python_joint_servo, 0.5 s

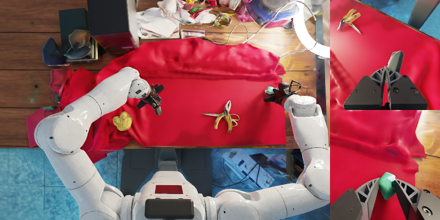R joints 1 -12 -38 -69 77 23 25, 434 -522 25, 43 12 -89, 26 -96 0, 30. L joints 154 69 -123 -91 -45 -23 -43, 367 52 103, -25 -36 -90, -64 76 -13, 4. Camera 302 5 1123, 3 1 -100, 1 -100 -1
right.servo_j([0.011, -0.212, -0.671, -1.211, 1.351, 0.407, 0.430])
right.gripper.move(0.030)
left.servo_j([2.687, 1.212, -2.139, -1.590, -0.792, -0.398, -0.742])
left.gripper.move(0.004)

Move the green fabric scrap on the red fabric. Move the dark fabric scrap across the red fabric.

right.servo_j([0.086, -0.163, -0.648, -1.261, 1.294, 0.484, 0.450])
right.gripper.move(0.000)
left.servo_j([2.603, 1.178, -2.148, -1.639, -0.829, -0.395, -0.793])
left.gripper.move(0.000)
